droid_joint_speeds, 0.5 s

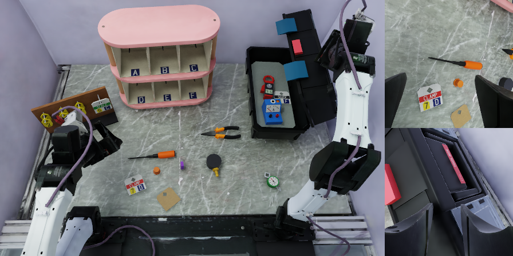R joints -16 97 105 -42 6 14, 456 -438 329, 79 -32 -52, -46 -87 -16, 34. L joints 0 38 36 -39 8 -31, 231 261 168, 77 -15 -62, 22 -85 48, 87. Camera -185 13 961, 52 -3 -85, -2 -100 2

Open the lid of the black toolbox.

[-0.05, -0.01, -0.01, 0.16, 0.04, -0.01, 0.63, 0.00, 0.00, 0.00, 0.00, 0.00, 0.00, 0.00]
